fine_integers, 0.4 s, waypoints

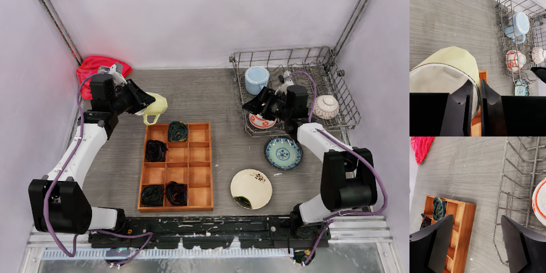R 404 -169 164, 74 54 -41, 19 -74 -64, 62. L 395 192 242, 79 -43 -44, -7 -77 63, 5. Camera -170 -5 965, 49 1 -87, -1 -100 -2
40399,-16947,16412,-21660,1620,-10737,6220,39465,19231,24213,22099,3088,11211,515

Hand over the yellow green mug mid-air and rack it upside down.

37385,-13925,19506,-17893,3145,-9082,6208,42365,6883,27252,17247,4067,8230,0
